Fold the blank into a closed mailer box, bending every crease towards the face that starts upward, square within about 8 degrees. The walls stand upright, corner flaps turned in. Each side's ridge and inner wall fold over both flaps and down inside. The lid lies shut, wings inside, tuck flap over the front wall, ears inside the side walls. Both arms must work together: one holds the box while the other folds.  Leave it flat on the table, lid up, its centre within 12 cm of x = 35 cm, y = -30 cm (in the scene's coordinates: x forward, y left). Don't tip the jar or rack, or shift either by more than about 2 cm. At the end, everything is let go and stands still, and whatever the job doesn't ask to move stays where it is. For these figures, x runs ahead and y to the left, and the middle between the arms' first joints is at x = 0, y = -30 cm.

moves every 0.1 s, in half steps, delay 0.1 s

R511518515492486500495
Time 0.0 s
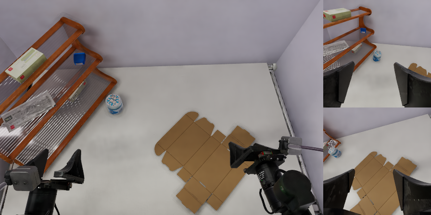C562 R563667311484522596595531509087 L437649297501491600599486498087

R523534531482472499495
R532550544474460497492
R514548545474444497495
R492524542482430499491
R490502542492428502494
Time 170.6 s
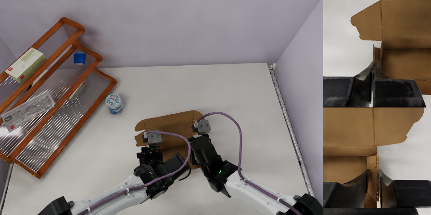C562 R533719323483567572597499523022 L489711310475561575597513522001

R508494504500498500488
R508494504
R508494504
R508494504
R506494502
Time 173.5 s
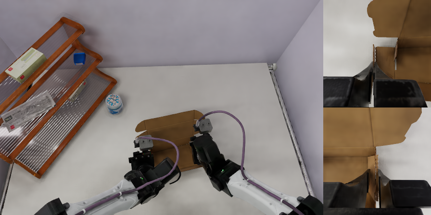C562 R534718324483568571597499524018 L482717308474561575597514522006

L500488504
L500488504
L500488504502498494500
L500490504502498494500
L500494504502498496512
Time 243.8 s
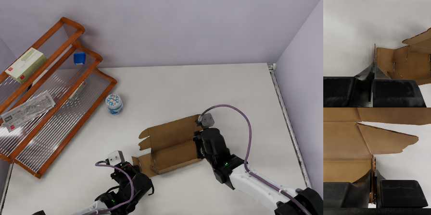C562 R536719329476567571595501532008 L479723306494553585585459532001

L512472503497500514500
L512470503497500516500
L512472505497500514500
L512474505499500514500
R500502496 L514480503499500514500
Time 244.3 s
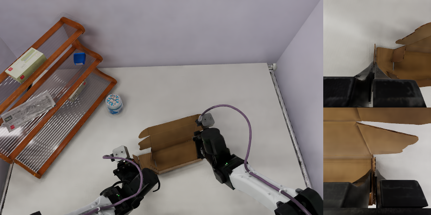C562 R536719329476567571595501531008 L480720306489556582589469533001

R500502496 L514482503499498514500
R500502496 L514482503499498514500
R500502496 L514480505499498512500
R500502496 L514480505502498510500
R500504496 L514482503502498508500
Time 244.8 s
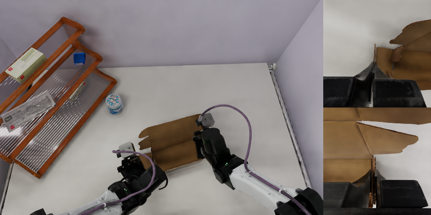C562 R536719329476567571595501531008 L481718307483558580592480534001

R500504496 L512486503
R500502496 L510488502
R500502496 L510490502
R500502496 L508492502
R500502496 L508492500
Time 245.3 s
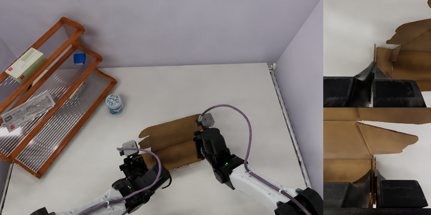C562 R536719329476567571595501531008 L481716307481558579593484534001

R500502496 L508492502506498498500
R500502496 L508492502
R500502496 L508494502
L508494502
L506494504
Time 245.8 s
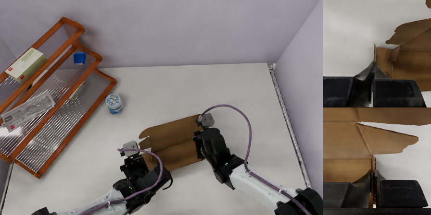C562 R536719329476567571595501531008 L482716307480558579593485535001

L506494504
L504494504
L500496504
L500496504
L500498504
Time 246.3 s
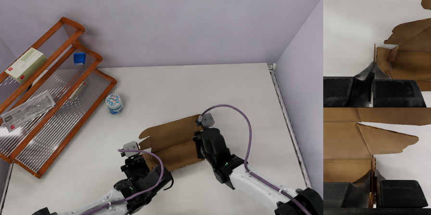C562 R536719329476567571595501532008 L483716307480557580592483535001

L502496504
L506492504500500502500
L510490504500502504500
L512490507
L508494504498502510500
L500504500493500516500
L490510498489500522500
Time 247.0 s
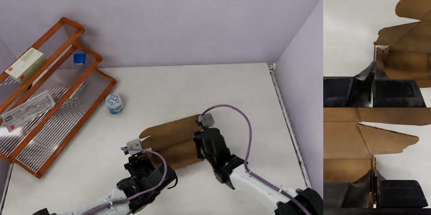C562 R536719329476567571595501532008 L488712309483555582592479533001

L476516491487500529500
L465518486484500535500
L463516484484500537500
L463514486484498539500
L461512486484498539500
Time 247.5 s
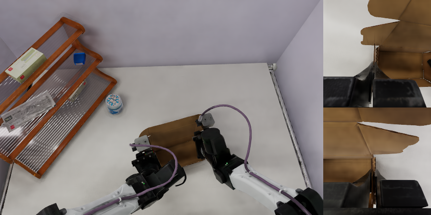C562 R536719329476567571595501531008 L492710310482556581593482533001

L459512486484498537500
L459512486484498535500
L461510486484498533500
L463510486484498533500
L461512486487498529500
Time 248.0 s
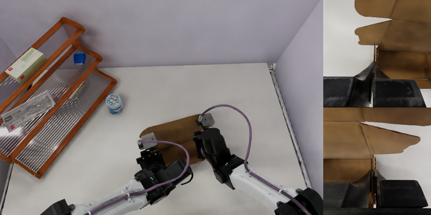C562 R536719329476567571595501531008 L493710311477556579594492534001

L461512486489498526500
L459514484489498522500
L459512486491498522500
L459514486491498522500
L459512486491498522500
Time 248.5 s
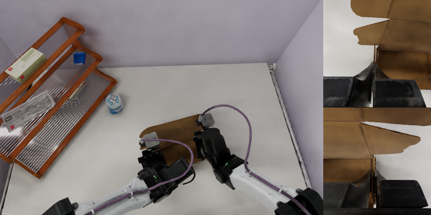C562 R536719329476567571595501531008 L493709311475557579594494534001

L461512486491500522500
L467512486491500518500
L474510489491500516500
L478508491493500512500
L486508493496502508500
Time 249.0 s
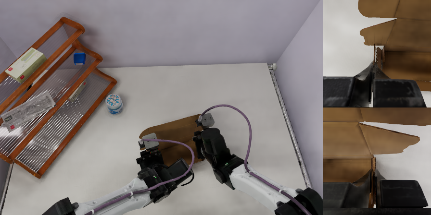C562 R536719329476567571595500532008 L491710310471557577594500535001

L494504498
L496504498
L498504498
L498504498
hold
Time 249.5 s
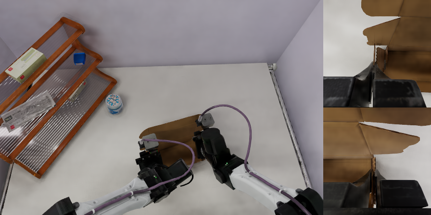C562 R536719329476567570595500532008 L489711309469556577594504534001

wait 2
L506498500
L506498500
L506496500
L506496500
L506496500
L506496502
L506496502
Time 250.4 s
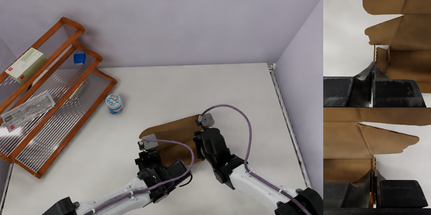C562 R536719329476567570595500532008 L488711309469557576594506534001

L506496500
L504498500
hold
hold
hold
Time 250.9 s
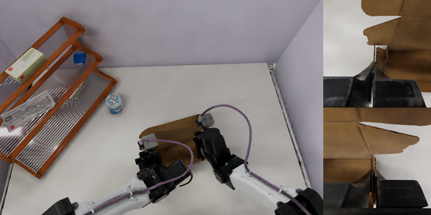C562 R536719329476567570595500532008 L489711309470557577594504534001

hold
L506498504496500508500
L512496509493502514500
L516494511491502516500
L518498511491502520500
L512504505491502522500
L508504504491500524500
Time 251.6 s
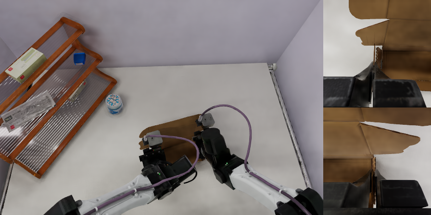C562 R536719329476567571595501531008 L492709311470558576594506533001

L508502502493500524500
L508502504493500524500
L506502502495500522500
L504502504497498522500
L500500502497498520500
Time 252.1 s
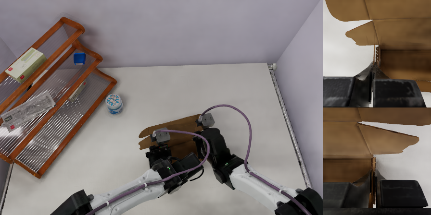C562 R536719329476567571595501531008 L494709311466559573594515532001

L498500502499498516500
L496500502501498512500
L496500502504498510500
L498500504504498510500
L498500504504498510500
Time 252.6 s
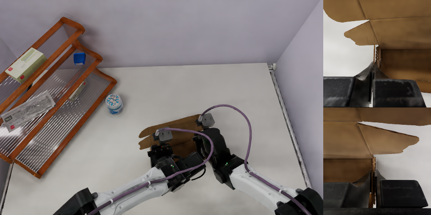C562 R536719329476567570595501531008 L495709311464559572593518531001

L498500504504498508500
L496500504504498506500
L496496504506498504500
L498496504
L498496504
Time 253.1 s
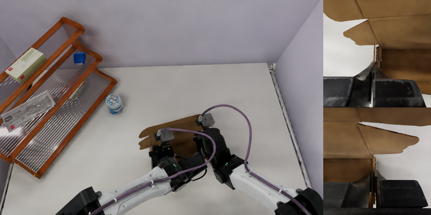C562 R536719329476567570595501531008 L495710311462558572592521532001

L500496504
L498496504
L500496504
L500496504
L498498504
L498498504
L498498502
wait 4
L500498502500500500514
L500498502500500500506
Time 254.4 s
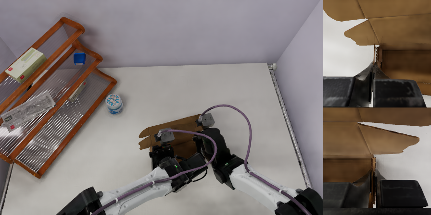C562 R536719329476567570595501531008 L494709311461556573592522532002

L500500500500500500505
L504506494494502498500
L506508492492502496500
L506508494492502496500
L506508492492502496500
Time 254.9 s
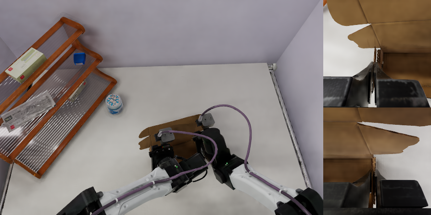C562 R536719329476567570595501531008 L494708312459553574591523534004

L511512486494504490500
L511512480499506484500
L511512476501506480500
L507508472503506478500
L515494475505506474500
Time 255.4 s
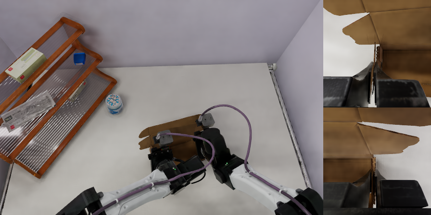C562 R536719329476567570595501531008 L494712311462556574592520532004

L515490479507504472500
L513494481507502472500
L509498480507502474500
L509502484505502480500
L509502488503502484500
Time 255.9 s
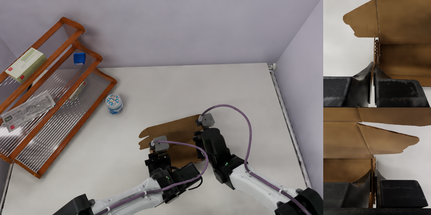C562 R536719329476567570595501531008 L495713307470557577595509531004

L508506490503500488500
L504510490500500490500
L504514490500500492500
L504518490498502492500
L504516490498502492500
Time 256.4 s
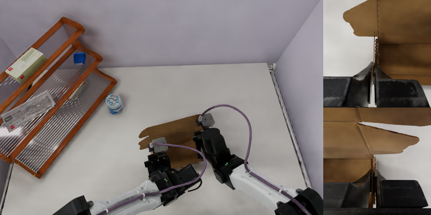C562 R536719329476567570595501531008 L496713307471556578595506531004

L504516490498502492500
L504516490496502492500
L504516490496502492500
L504516490496502492500
L504516490496502492500
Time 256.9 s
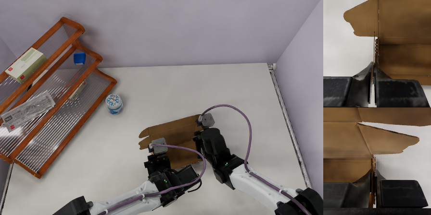C562 R536719329476567570595501531008 L495713307471555578595505531004

L504516490496502494500
L504516490496502494500
L504516490496502494500
L504516490496502494500
L506502494494500494506
L508488500494498492506
L518486497494514494521
L528486493494532494517
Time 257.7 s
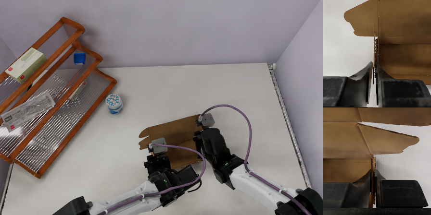C562 R536719329476567570595501531008 L496713307472556578595504531011

L527490485496540496519
L523488483498542498509
L529484485500540496514
L533486485502540496509
L535490476500546498519
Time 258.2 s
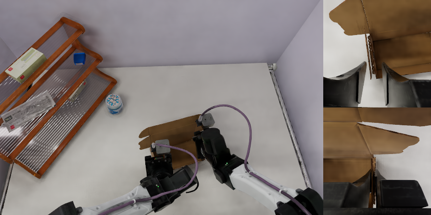C562 R536719329476567570595501531008 L499713306486558580599504514038

L538492468500554498514
L536492466502556496512
L532492467502558496500
L527502477502544494500
L525510487502530494500
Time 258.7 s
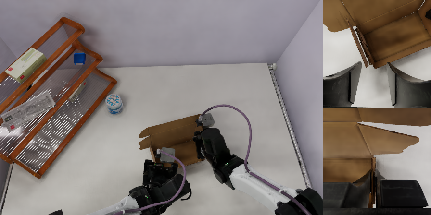C562 R536719329476567570595501531008 L501715300507559580599506487056

L522520495504518492500
L516528497502512494500
L512526497502510496500
L506522504500510498500
L502516510500508498500
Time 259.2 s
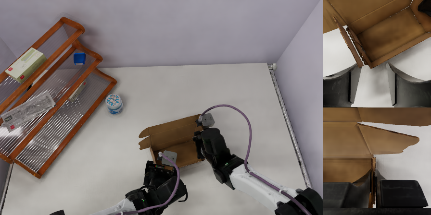C562 R536719329476567570595501531008 L503717300514558580598504480056

L499512512500508498500
L497512514498506498500
L497512514
L497514514
L497514514
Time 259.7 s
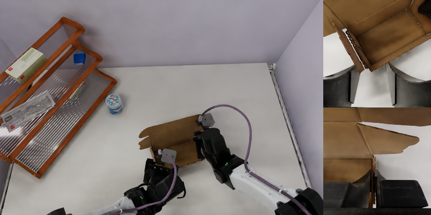C562 R536719329476567570595501531008 L503718302516558580598503478056

L497514514
L497512516
L500510510
L500510506
L502508502
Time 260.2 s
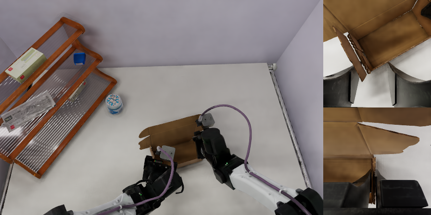C562 R536719329476567570595501531008 L502718304516558580598503478056

L502508502
L502510502
L502508502
L502508500
L502506500
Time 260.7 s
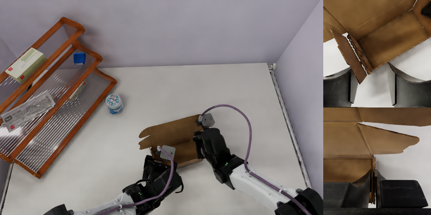C562 R536719329476567570595501531008 L502719305517558580597503477056

L502504500
hold
hold
hold
L502500496
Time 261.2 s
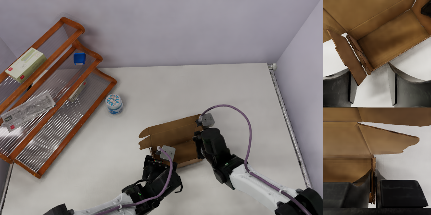C562 R536719329476567570595501531008 L502719305518558579597503476056

L502496492
L505494488
L505492484
L505484486
L501476488
L501468488
L501460488
L502448494
L504436502
L508436504504500492500
L508444504504500494500
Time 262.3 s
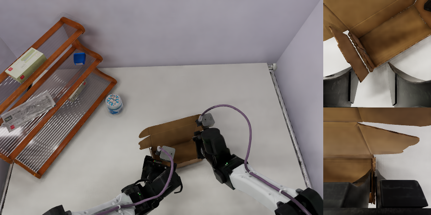C562 R536719329476567570595501531008 L501718304517560578597505475056

L506454500504500496500
L504460500
L504460502
L506458502504498496500
L506462502504498496500
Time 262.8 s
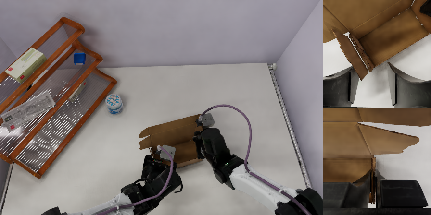C562 R536719329476567570595501531008 L502716304518560578597504475056

L504472502
L498488500
L494502500
L494504500
L496502502
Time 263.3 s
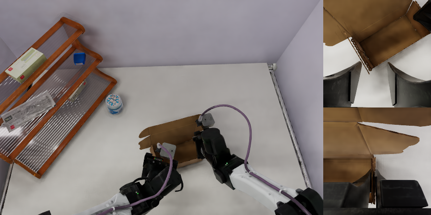C562 R536719329476567570595501531008 L502712304519559579597502475056

L498502502
hold
hold
hold
hold
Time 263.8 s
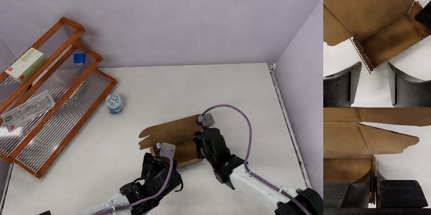C562 R536719329476567570595501531008 L502712304518558579597503476056

L496504510
L491504522500500498500
L487506531
L484506537500500496500
L491516528
L499528512498506500500
L504538500496510502500
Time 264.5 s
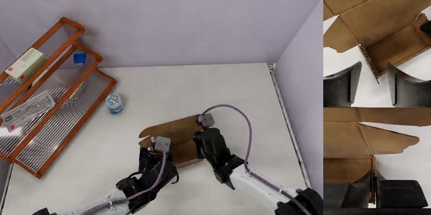C562 R536719329476567570595501531008 L499710310516556581598501480056

L502548496494510504500
L501550488494508506500
L499544482494508506500
L501536478494508506500
L501532476494506506500
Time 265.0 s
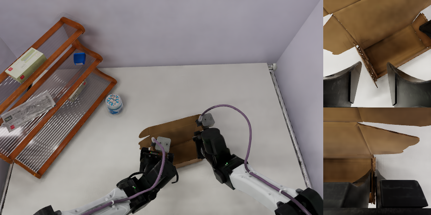C562 R536719329476567570595501531008 L500712310517556581598500480056

L501530478494506504500
L499530482494506504500
L493520488494502504500
L492512490494498504500
L492502490494496504500
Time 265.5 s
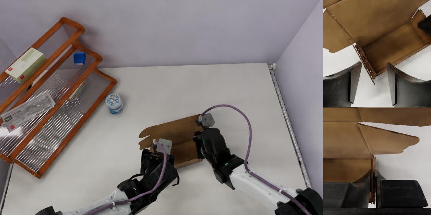C562 R536719329476567570595501531008 L501713309518556581598500478056

L494494492496496504500
L496484502496488494500
L497476512499478482500
L495474516499470474500
L493474518499468468500
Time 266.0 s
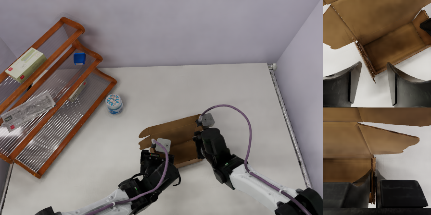C562 R536719329476567570595501531008 L500712308515558580599497484056

L491474522500466466500
L489472526500464466500
L487470527500462464500
L489468528500462464500
L489476520499472474500
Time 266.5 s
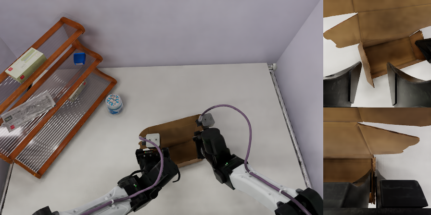C562 R536719329476567570595501531008 L500709311509556582598479504056

L491482512499482484500
L492486508500490492500
L494488504500494496500
L494488506
L494488506
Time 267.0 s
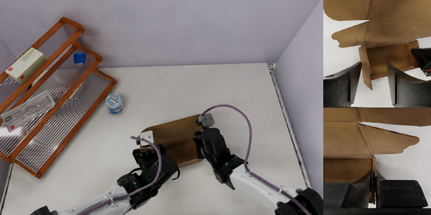C562 R536719329476567570595501531008 L500708312506556583595471513056

L494488506
L496492504
L498496502
hold
hold
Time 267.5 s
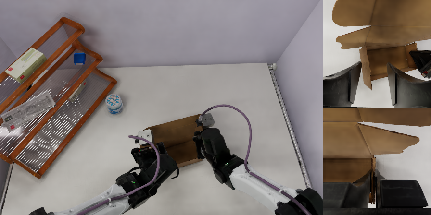C562 R536719329476567570595501531008 L499706313505555583594470514056

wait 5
L502508496489502512500
L504514490481504523500
L507520486470504535500
L503544478462506542500
L491564468456506550500
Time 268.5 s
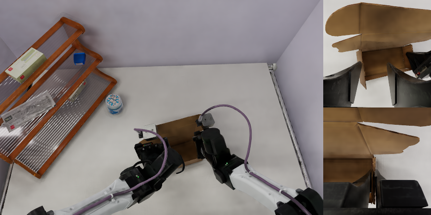C562 R536719329476567570595501531008 L501702315504558582595473515056

L486570457453506554500
L486572457462506542500
L488574459473506529500
L484578461481504519500
L489574469485504511500
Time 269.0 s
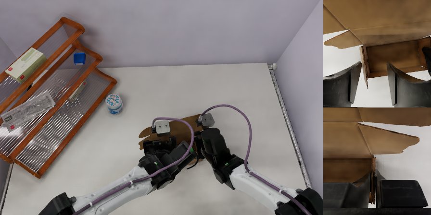C562 R536719329476567570595501531008 L501707313490570571599498516056

L491574472486504509500
L495568470488504507500
L501556470490502506500
L503548468490502506500
L504544466490502506500
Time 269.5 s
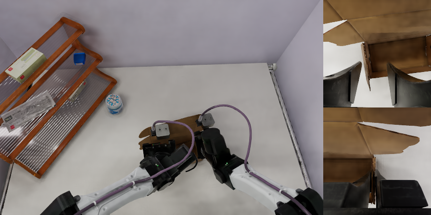C562 R536719329476567570595501531008 L501711312489571569599500516056

L500544466490502506500
L498546466490502508500
L496544466490502508500
L494546464490502510500
L492546466490502510500
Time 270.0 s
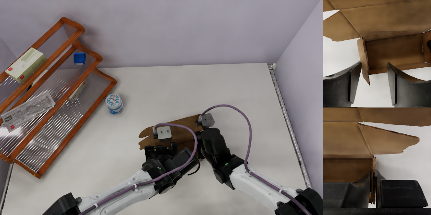C562 R536719329476567570595501531008 L502711310490571569599499516056

L489546467490502510500
L487544471490502510500
L485544473490502510500
L485544473489502512500
L485544473489502512500
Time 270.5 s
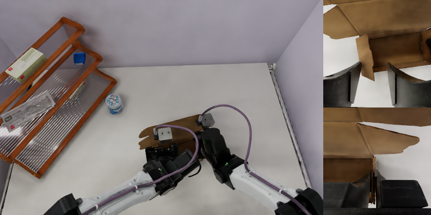C562 R536719329476567570595501531008 L503712309490571569599499516056

L489540477492502510500
L493528486494502506500
L494516494
L500504498
hold
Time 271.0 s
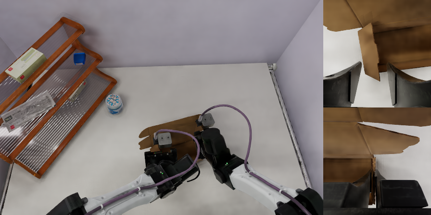C562 R536719329476567570595501531008 L501717306487573567599504515056

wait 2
L502500498
L504500496
L500494508
L495488520
L495466528
L496444534
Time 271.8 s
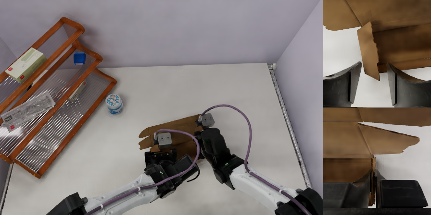C562 R536719329476567570595501532008 L501717305488574566599503515056

L498438536513500489500
L500440534525500477500
L499448528533498469500
L499442530540498462500
L510430545548496454500
